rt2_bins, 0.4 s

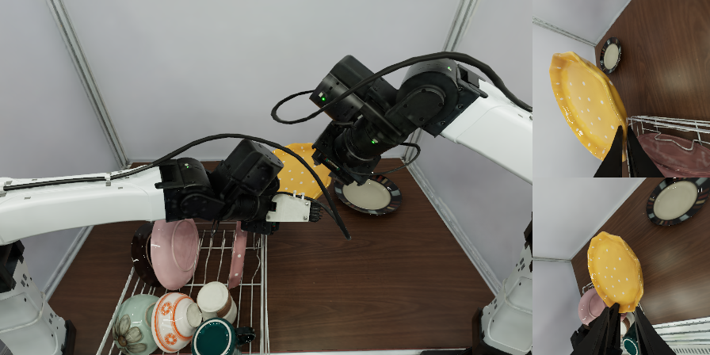R 246 -105 344, 59 21 -78, -40 -76 -51, 31. L 233 -20 250, 57 -51 -64, -69 14 -71, 5. Camera -170 11 657, 77 0 -63, -1 -100 -1

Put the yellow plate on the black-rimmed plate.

0 128 128 128 128 128 128 167 128 128 128 129 128 128 255
